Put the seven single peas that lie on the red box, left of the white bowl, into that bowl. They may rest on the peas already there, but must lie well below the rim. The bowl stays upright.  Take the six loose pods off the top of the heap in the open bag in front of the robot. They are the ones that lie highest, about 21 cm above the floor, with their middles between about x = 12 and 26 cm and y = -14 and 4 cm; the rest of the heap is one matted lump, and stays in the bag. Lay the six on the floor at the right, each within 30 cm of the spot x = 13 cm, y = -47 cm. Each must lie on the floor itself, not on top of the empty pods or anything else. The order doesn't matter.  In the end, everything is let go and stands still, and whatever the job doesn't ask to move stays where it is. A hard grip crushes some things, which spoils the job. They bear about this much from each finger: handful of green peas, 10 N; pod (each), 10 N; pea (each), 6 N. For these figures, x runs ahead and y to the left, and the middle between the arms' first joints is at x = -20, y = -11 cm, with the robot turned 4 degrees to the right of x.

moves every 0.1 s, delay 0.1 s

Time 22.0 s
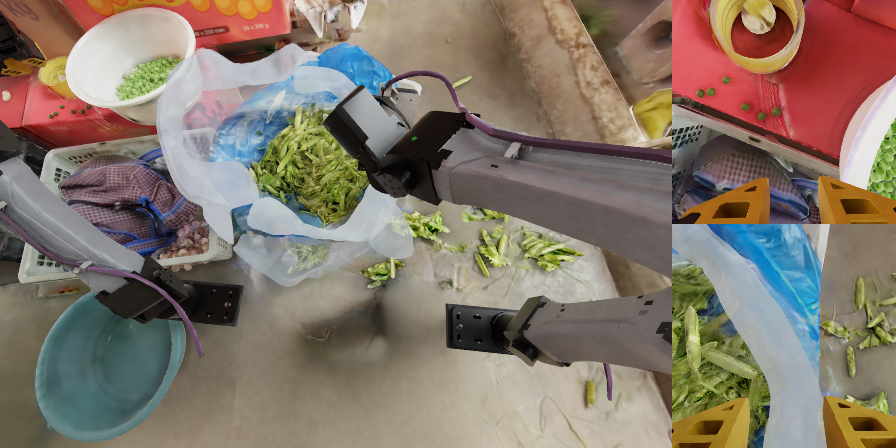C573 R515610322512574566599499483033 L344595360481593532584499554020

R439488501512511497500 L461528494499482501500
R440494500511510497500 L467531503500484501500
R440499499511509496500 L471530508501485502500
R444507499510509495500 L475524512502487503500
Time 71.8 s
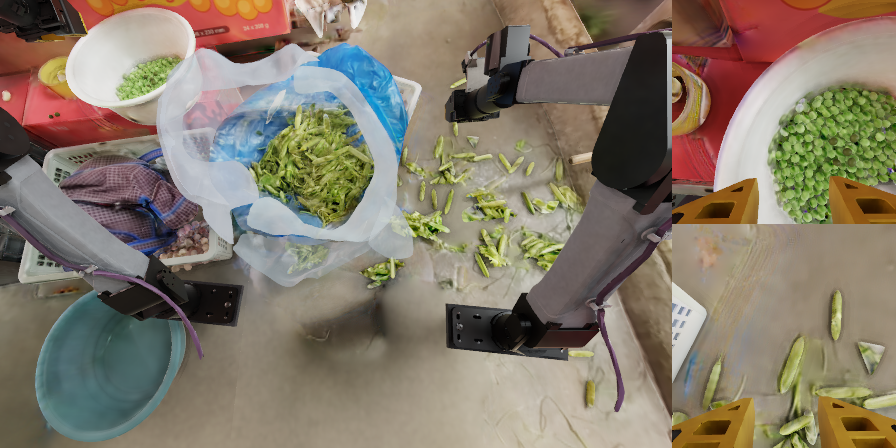C573 R567640366496586550600501507028 L364587374486585551597501524030

R451438475514501501500 L444520478496484498500
R448444474513502502500 L443529481496484498500
R442458473511502502500 L444540485497484498500
R438468474509503501500 L444548489498485498500
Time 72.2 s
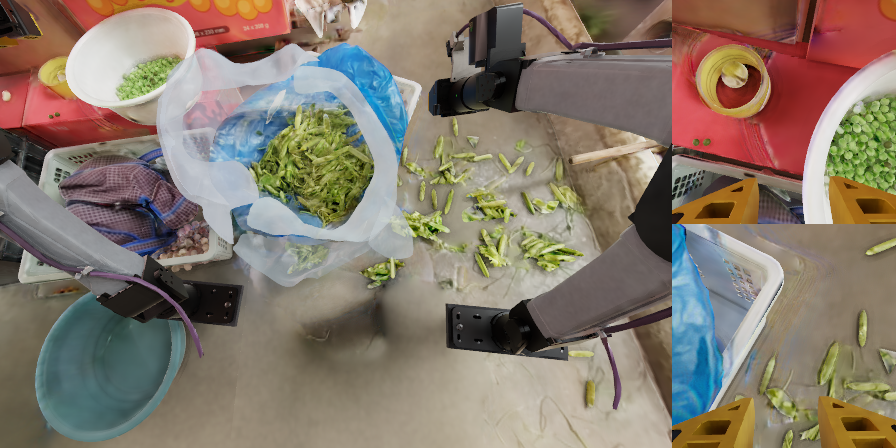C573 R546619357491578562599501513028 L346585366477584549592501540030

R435481476508503501500 L445555491499485499500
R435489478508504501500 L445559492500485499500
R435495482509505501500 L448559494500487500500
R435497487510506502500 L451558496501488500500
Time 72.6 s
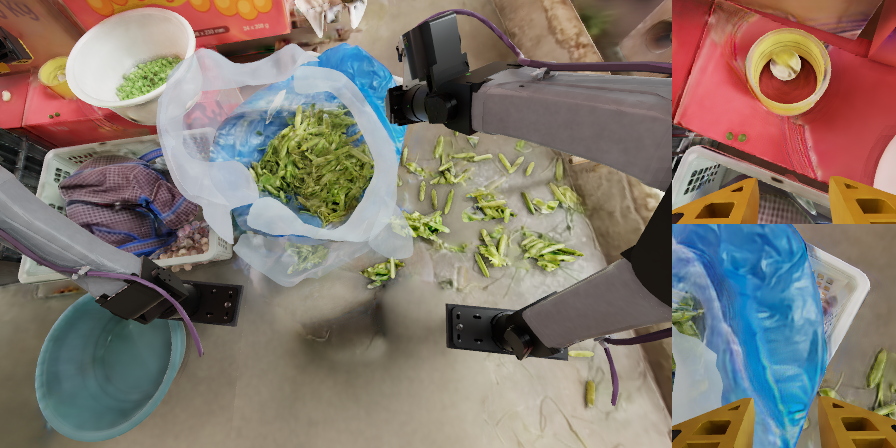C573 R524615350488575565598499519028 L334594362472584547586500551030

R435503495510507502500 L457555497501490500500
R434508501510507503500 L463554497500491500500
R442513505510507503500 L469551498500492500500
R450514506509507503500 L473550498499493500500
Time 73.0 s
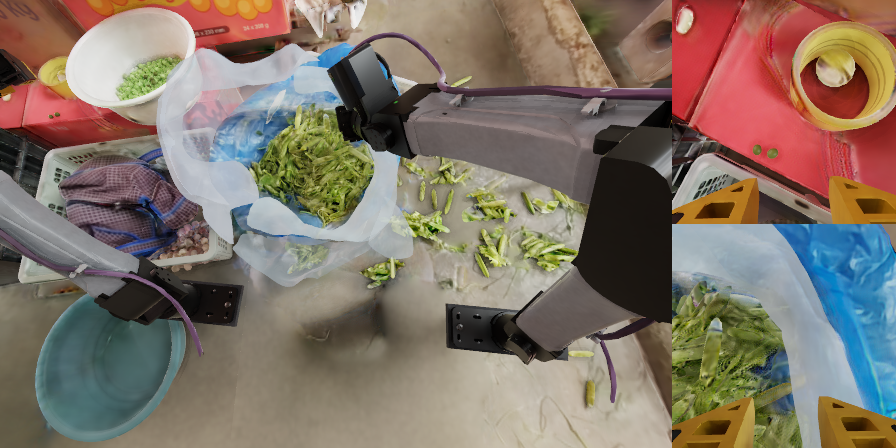C573 R502618345487572568598498521028 L324604361468583546582500558030

R463514511508507504500 L478547497499494499500
R472514514508507504500 L481545497499495499500
R483512514507507504500 L484541496498496499500
R489510512506506503500 L486538496498497499500
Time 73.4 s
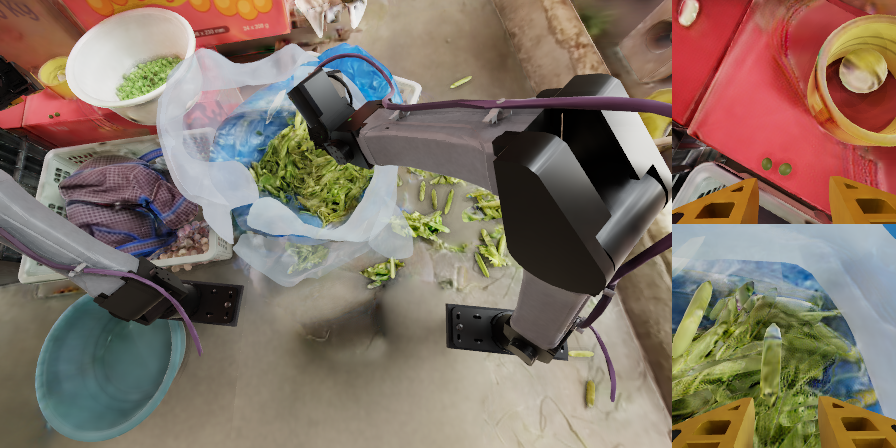C573 R490624347489570571598497519028 L321611361465582546580500561030

R492505508505505503500 L488533496497497499500
R493500506505504503500 L489532495497497498500
R493498505505504504500 L490531495496497498500
R494499505505503503500 L490531494496497497500
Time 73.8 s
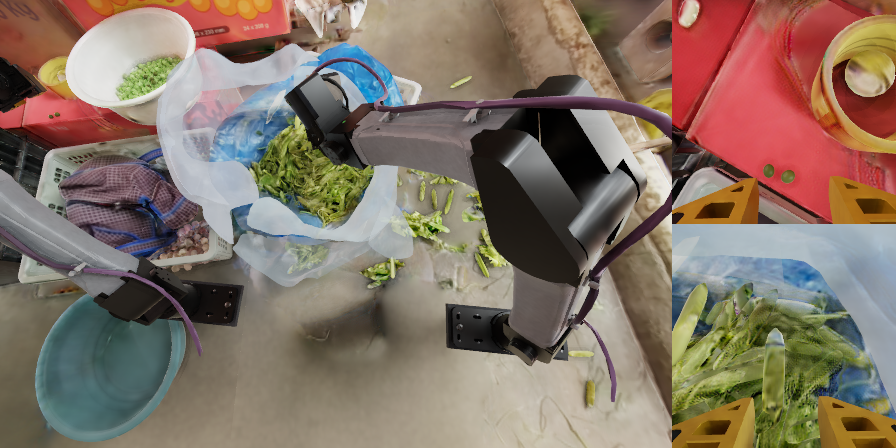C573 R489625348489570571598497518028 L320612362464581547580500561030

R494500504505503503500 L491531494496497497500
R494500504505503503500 L491531494496497497500
R495501503504503502500 L492526495497498498500
R497502502502502501500 L494516496
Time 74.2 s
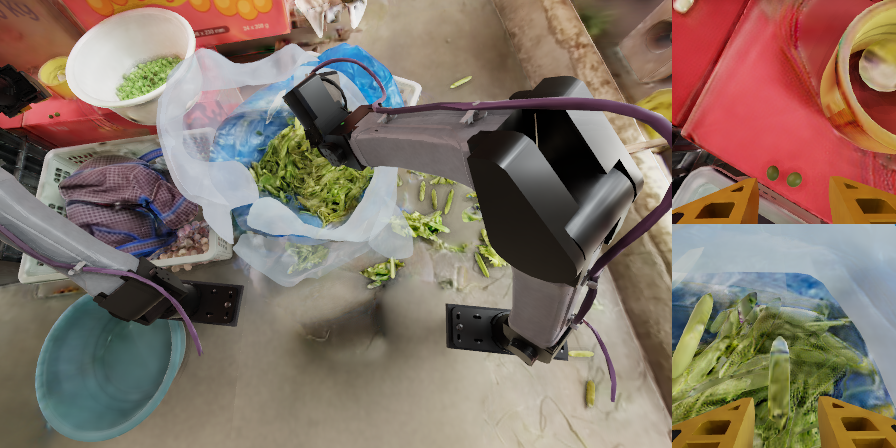C573 R488625349489567573599498516028 L319617361465583544579500562030

R500502501 L497504499
hold
hold
L502500500
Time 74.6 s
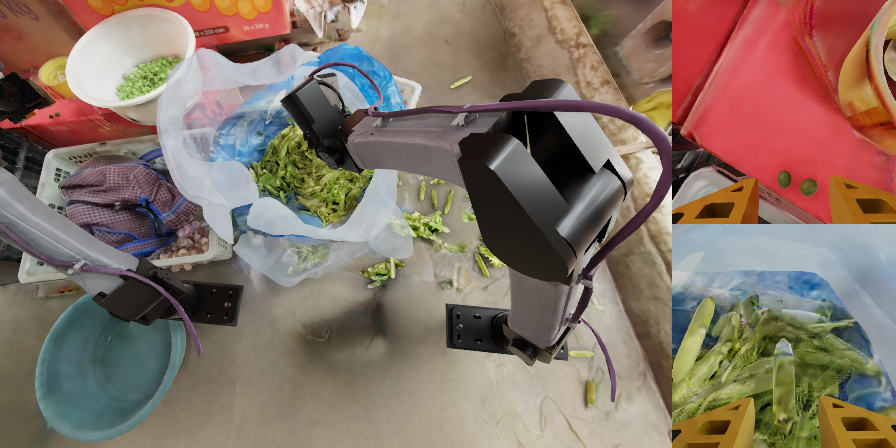C573 R487625349490566575599499515028 L317620360465583544578500563030

L502500500
L502499500
L502499500
L502499500
L501498501
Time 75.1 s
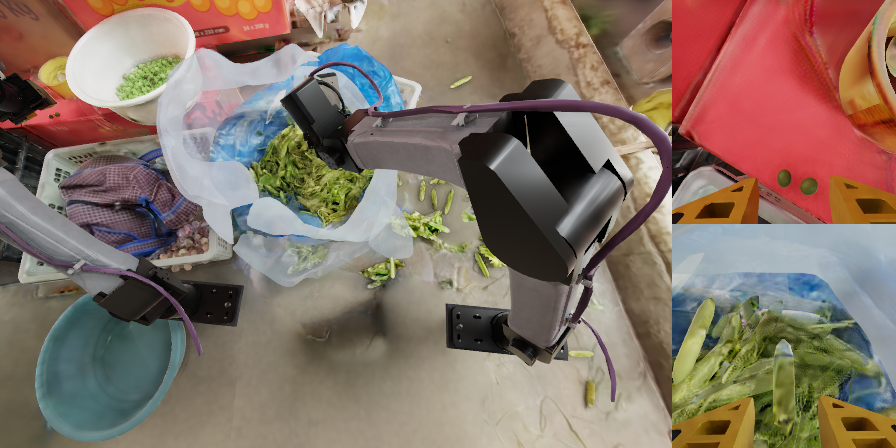C573 R487625349490566575599499515028 L317620360465583543578500563030

L501497501
L501497501
R500507504 L501500501500505500507
R500513508 L501503502500508500507
R499517510500501500500 L501505502500510500500
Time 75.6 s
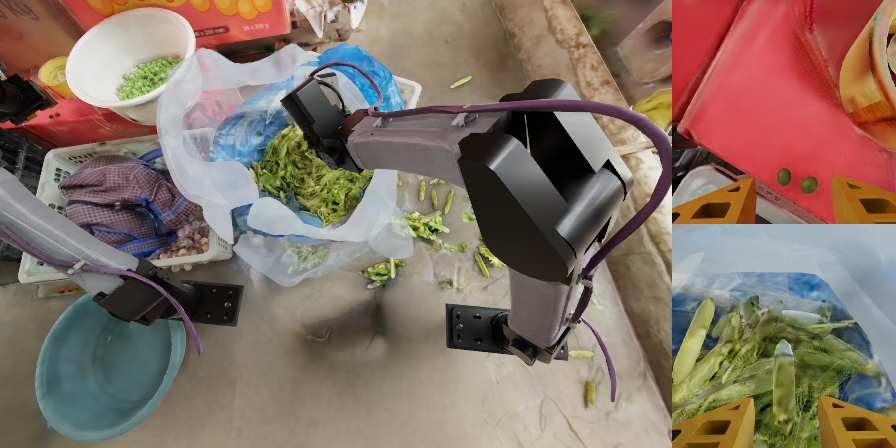C573 R487626349490566574599499515028 L317621360465583543579501562037

R498517511 L501507501500511500500
R499512511 L501508501501511499500
R499505512 L501509501501510498500
R500500511 L502512502501512498500
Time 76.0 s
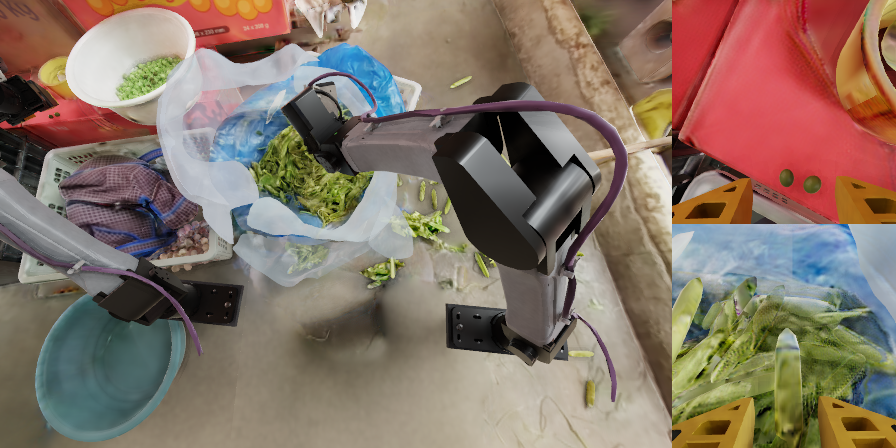C573 R487632350491567574599497515028 L317621359467583545582502557037

R500499509 L503515503501514498500
R501499507 L503518503501516498500
R501500506 L504520503501517497500
R501500506 L504517503501514497500
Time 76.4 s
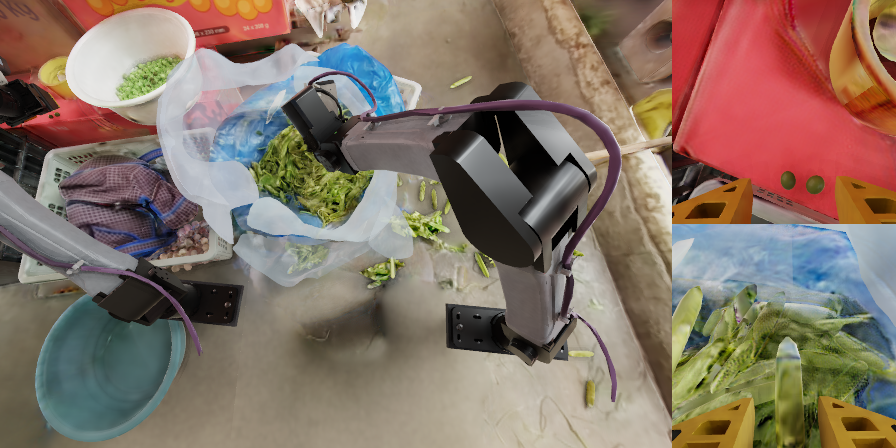C573 R486632351491566574599498514028 L317622359471583548587503549037

R501500505 L504512503501510498500
R501500505 L503506504501507498500
R500501503 L503505504502506498500
L503505504502505498500
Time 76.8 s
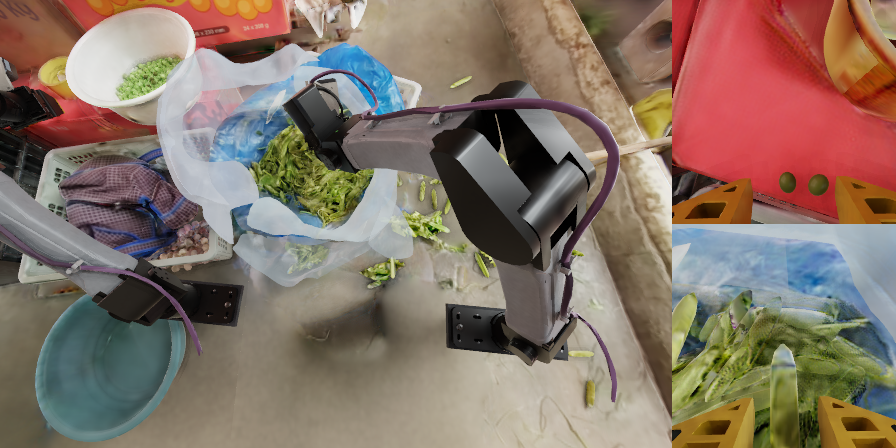C573 R487632353491566575599499513028 L317625359474583549590503543037

L502504504502504498500
L501505503501503498500
L500503502
hold
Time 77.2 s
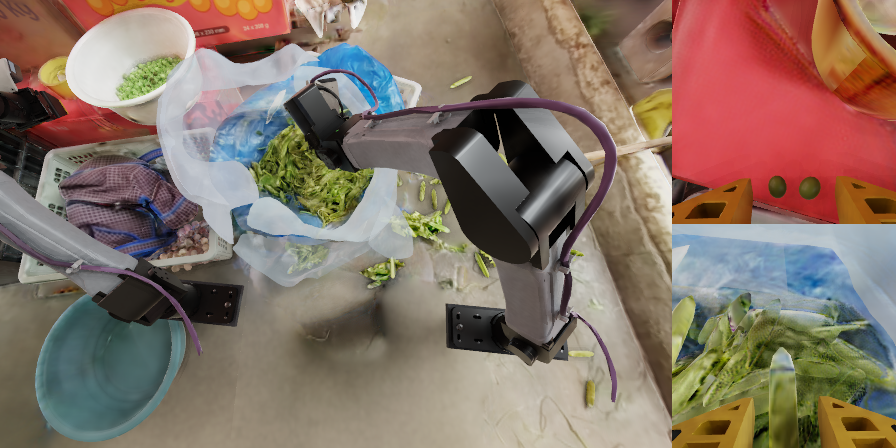C573 R487632353491566575599499513028 L318627360478583551592500539037

L498497501
L499497501
L499497500
hold
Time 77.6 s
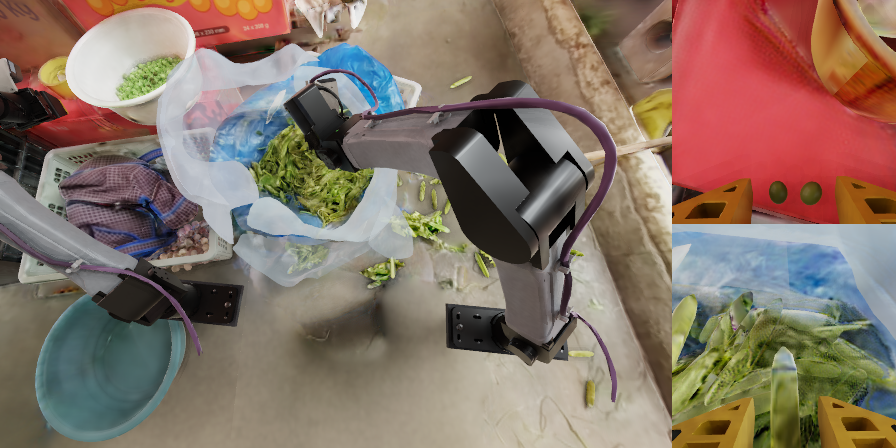C573 R487632353490566575599499514028 L318626360478583551592500539037

hold
hold
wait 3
R500500499500500500481 L501500499500500499480
R500500499500500500481 L501500499500500499480
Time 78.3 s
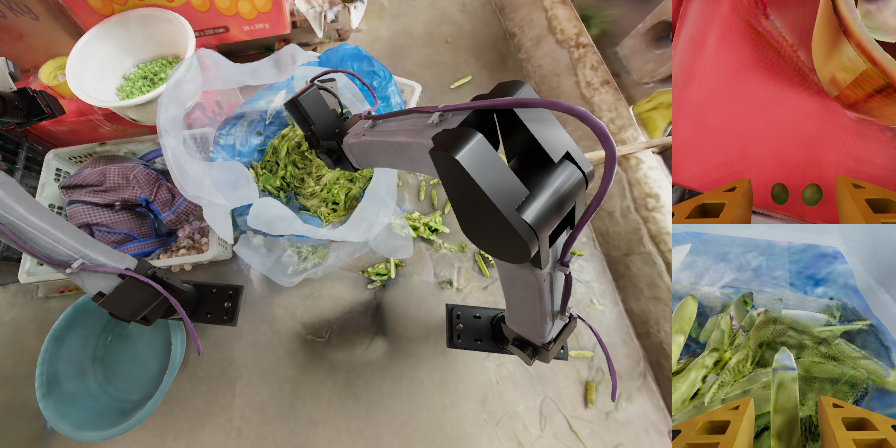C573 R487632353490566575599499514024 L318626361478583552592500539033

R500500499500500500490 L501501499500500499488
hold
hold
hold
